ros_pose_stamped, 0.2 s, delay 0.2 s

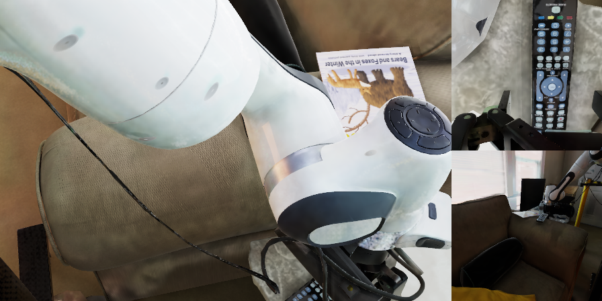R 637 -212 52, -2 -1 -100, -35 94 0, 88. Camera 394 -432 748, 17 56 -81, 96 -29 0
pose: {position: {x: 0.6365, y: -0.2120, z: 0.0523}, orientation: {x: 0.179, y: -0.984, z: 0.002, w: 0.012}}
gripper: {position: 0.0880}

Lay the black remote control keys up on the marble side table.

pose: {position: {x: 0.6282, y: -0.2094, z: 0.1348}, orientation: {x: 0.179, y: -0.984, z: -0.003, w: 0.025}}
gripper: {position: 0.0878}
